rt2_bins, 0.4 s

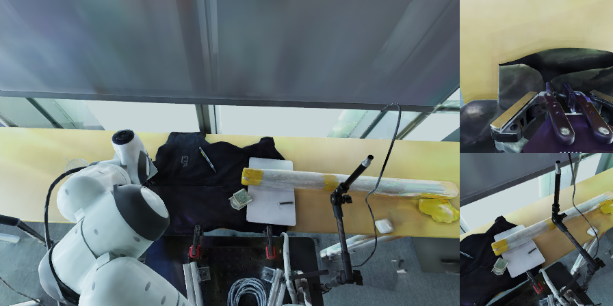R 553 384 42, 0 4 -100, 100 1 0, 23. Camera 145 13 1029, 50 3 -87, 6 -100 0

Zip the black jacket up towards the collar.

0 128 130 128 128 129 128 254
